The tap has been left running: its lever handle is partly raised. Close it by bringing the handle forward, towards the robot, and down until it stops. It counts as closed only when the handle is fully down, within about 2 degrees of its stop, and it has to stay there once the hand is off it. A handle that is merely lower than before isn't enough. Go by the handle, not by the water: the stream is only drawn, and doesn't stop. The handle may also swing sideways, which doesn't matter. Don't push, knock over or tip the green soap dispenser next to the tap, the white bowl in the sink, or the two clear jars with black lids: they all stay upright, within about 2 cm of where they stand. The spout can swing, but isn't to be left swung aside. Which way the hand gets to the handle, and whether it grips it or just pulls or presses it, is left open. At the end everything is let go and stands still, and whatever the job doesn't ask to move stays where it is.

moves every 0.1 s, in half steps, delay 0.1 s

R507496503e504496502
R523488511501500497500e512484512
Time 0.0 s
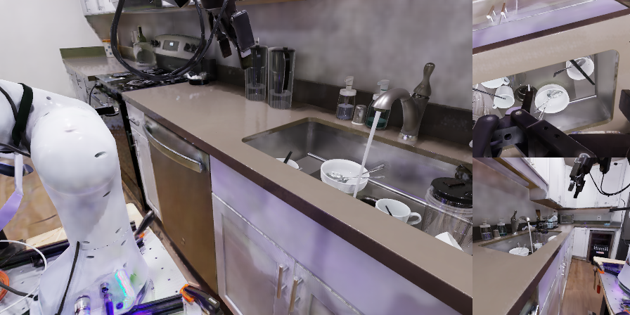C527 R507519401522594526456486589087e391480322

R552474524502500492500e527466525
R589456542503500486500e549446542
R626442556505500481500e574426563
R662436572504500479500e598410583
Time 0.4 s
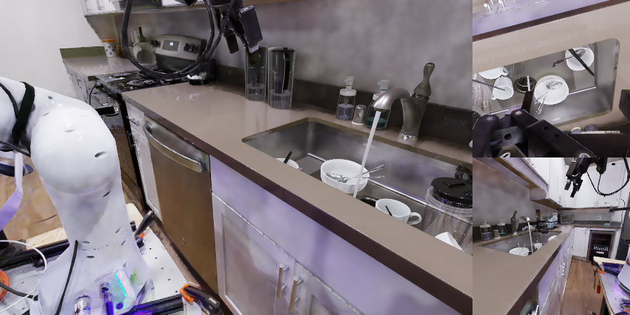C527 R515515405528592529456486588087e396476326

R694436583503500475500e624402602
R722440591502498473500e648404618
R744448599501498471500e669412626
R686466574500498481500e633438599
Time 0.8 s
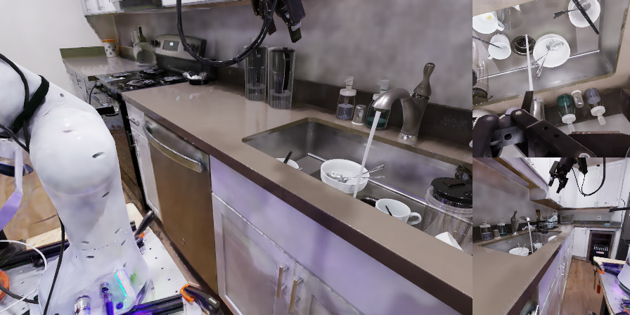C527 R542506417541585532454489588087e410465336

R695476577502498480500e646452600
R710482582503496475500e659468602
R736486590506496468500e676482608
R751506592506496468500e696498612
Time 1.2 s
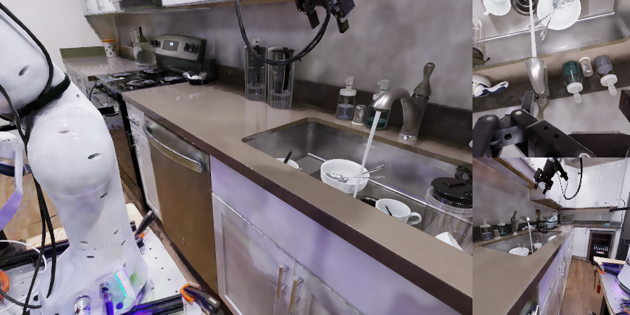C527 R569503428552579534453493588087e431459350

R690512569505498478500e653506585
R690524564505498478500e655522581
R686526559506498475500e653536573
R692532556507498472500e656550571
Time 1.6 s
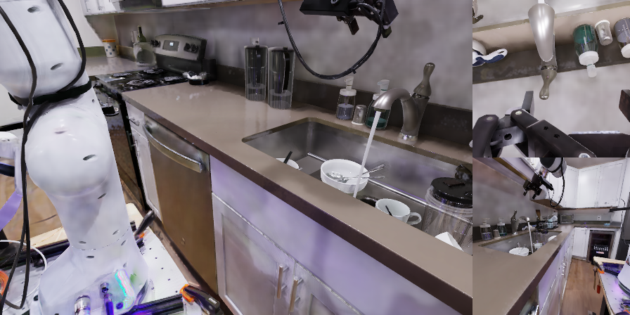C527 R597508437561571536453496588087e453460362

R689546548507500472500e656562566
R674554539508500474500e646568558
R648550531507500477500e625568547
R617536522505498481500e599560535
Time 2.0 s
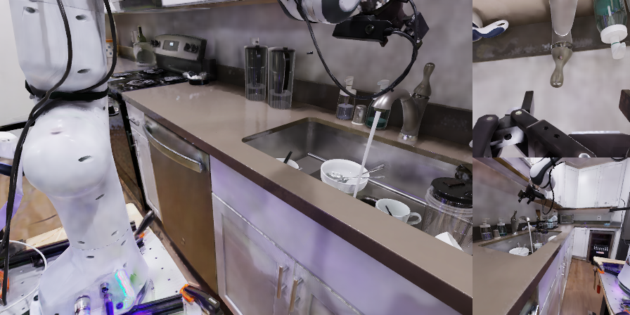C527 R620517442569562537454499589087e471467370

R581516518503498486500e567544522
R551496514504498491500e541528513
R529484508503498493500
R516480507
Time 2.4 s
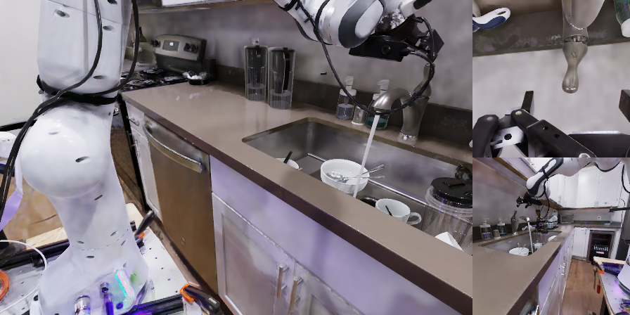C527 R629522444572559537454499589087e480472373

R509482504
R508488502
R508492502
R507494500
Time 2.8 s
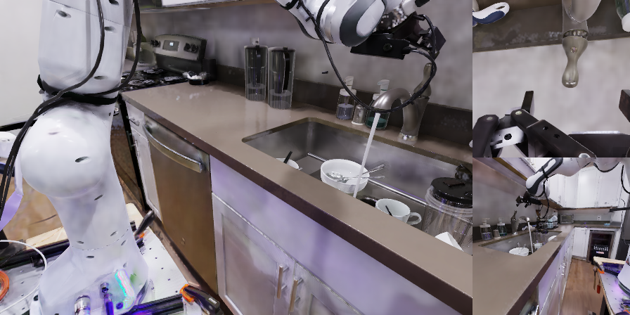C527 R629520444572558538454499589087e480473373

R507496500
R506498501
hold
hold
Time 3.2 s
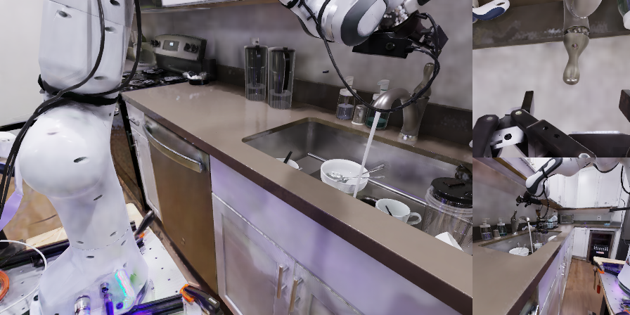C527 R630519444572557538453500588087e481473373

hold
hold
hold
hold
R523504514498500501460
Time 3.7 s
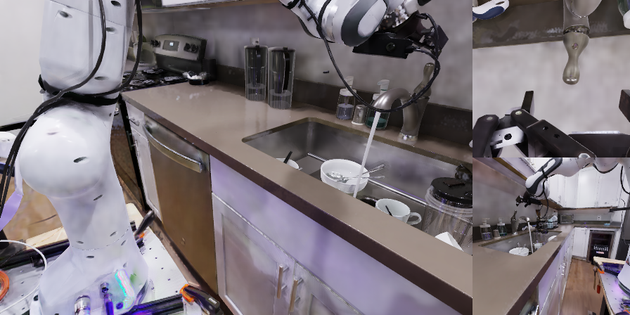C527 R631519444572557539453500588087e482474374

R549506531498500501460
R568510543498500501460
R585514554498500501460
R594516557498500501460
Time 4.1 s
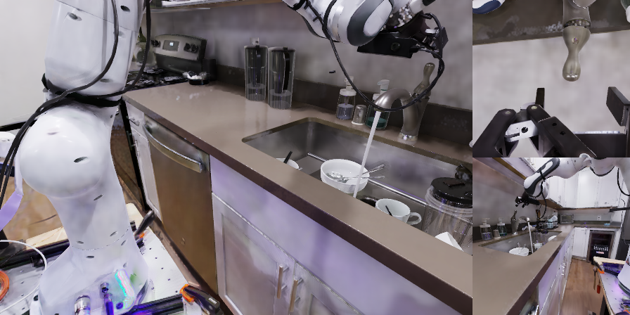C527 R638520449572557540452499588053e488480377

R596514556497502499460
R583526548497502499462
R572538540497504499471
R541546524495504503480
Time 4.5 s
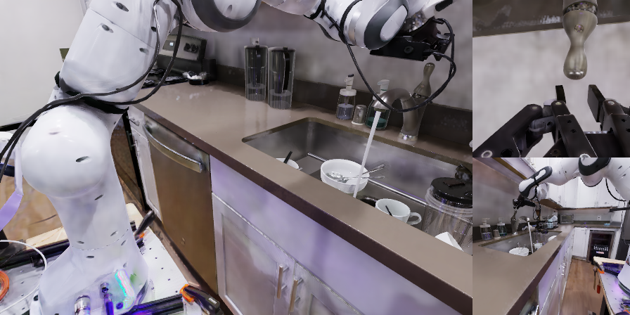C527 R648523455572557541451499587020e496489381

R515546509494504506490
R491538496494504509500
R477538486490504511500
R468540482491504512500
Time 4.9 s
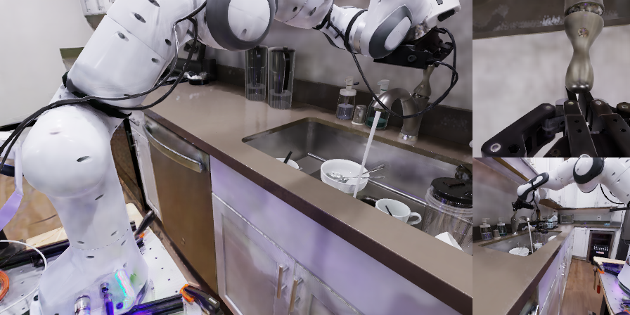C527 R650527457572557541451499587010e499494382

R464546480489504513500
R460548477489504513500
R457552475489504516500
R455554476489504516500
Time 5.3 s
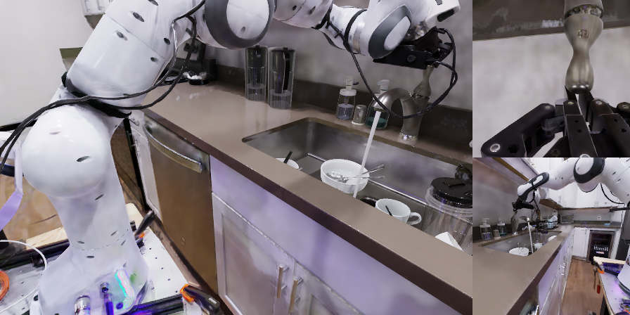C527 R649527456571557540451499587010e499493382

R454556474489504516500
R454556474489504516500
R458554477491504515500
R463550478489504513500
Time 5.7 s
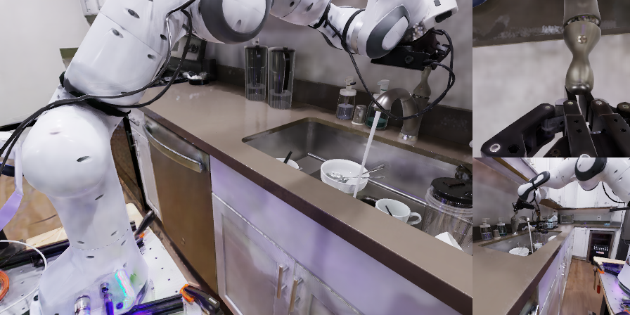C527 R647529455570559540451499587010e497491382

R467546480491504512500
R470542481491504512500
R471538480492506510500
R472532482492506510500
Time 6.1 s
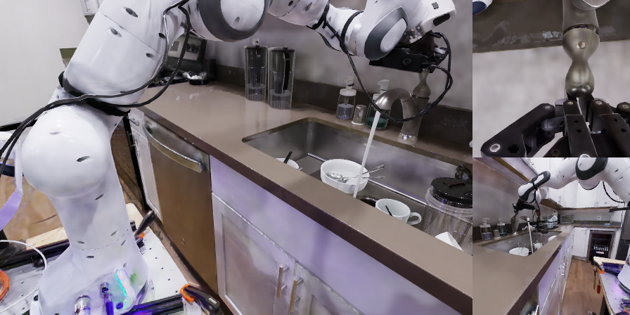C527 R646531455569561539451499587010e497490382

R475530482492504510500
R479526485494504509500
R485522488497502507500
R489520490497502507500
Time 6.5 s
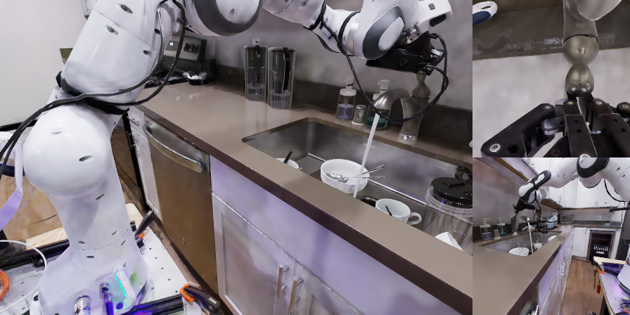C527 R644532454569562537453500588010e495489382

R490522492
R491522494
R491522494
R491522494
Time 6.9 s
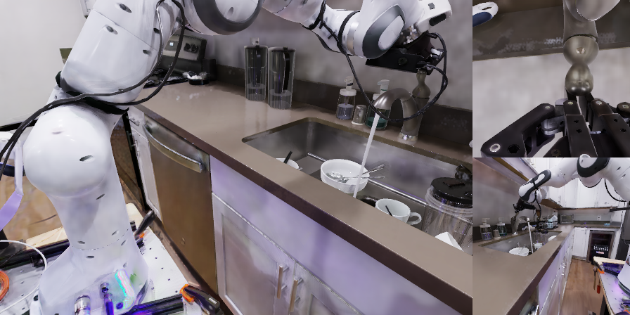C527 R644532453569563537453500588010e495488381

R491522494
R491522494
R491522494
R491522494
R491522494
R490490495496500505540
R490456495496500505540
R463434483500500500540
R441414473506500491540
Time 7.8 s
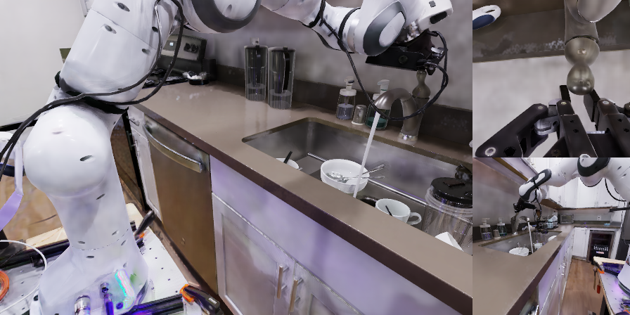C527 R643529452568564535454500589030e493485380

R430412470509498485540
R425416469512498481540
R443442479509498485540
R461464494506498491532
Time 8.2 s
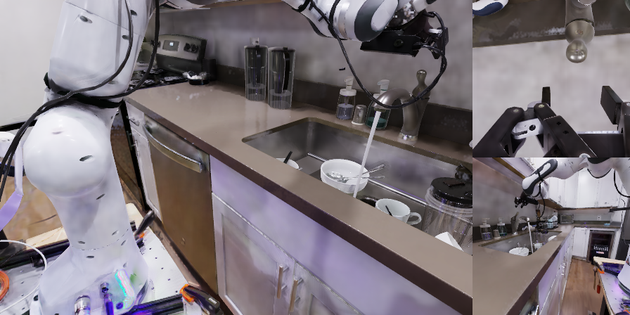C527 R635518447572559536455501589065e485477377

R480480505506496494523
R494484513506496494514
R503484517505496492505
R506482517505496492500
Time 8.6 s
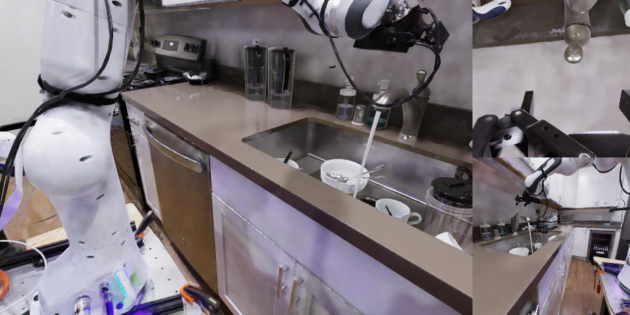C527 R631518445572559537455500589087e481473375

R507482515503496493500
R508488509502496496500
R508492505
R508494502
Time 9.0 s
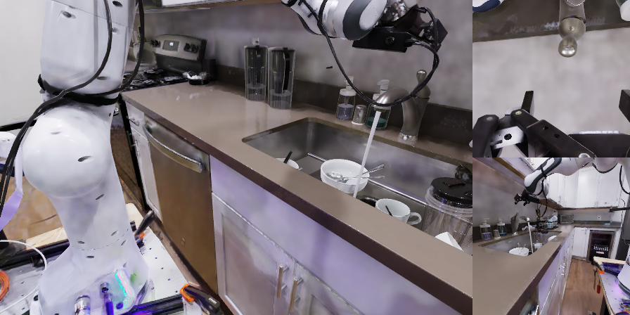C527 R631516447573557539453500588087e481473374

R508496502
R508498505
R506500506
R505502504
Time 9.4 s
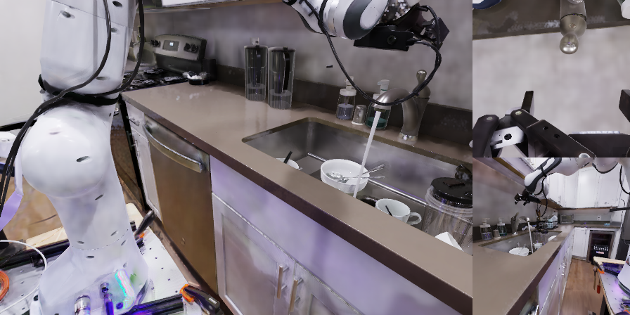C527 R631515447573556539453500588087e481473374

R507504503
R504504502
R504504502
hold
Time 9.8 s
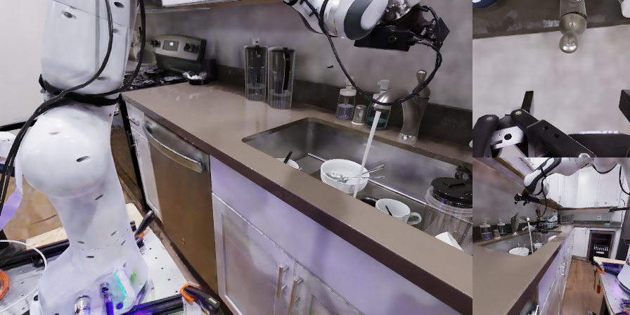C527 R632515447573556539453500588087e482474375

hold
hold
hold
hold
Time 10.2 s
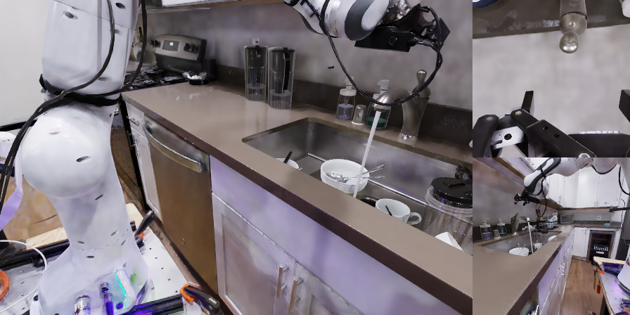C527 R632515447573556539453500588087e482474375

hold
hold
hold
hold
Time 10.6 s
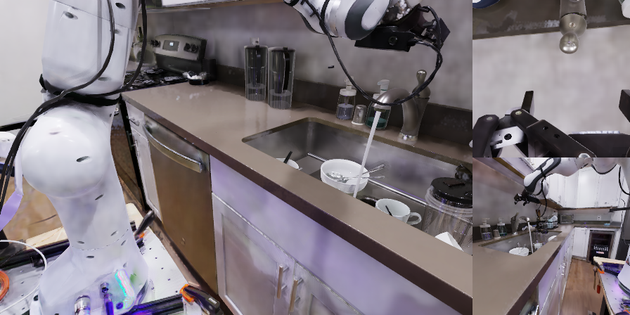C527 R632516447573556539453500588087e482474375

hold
hold
hold
hold
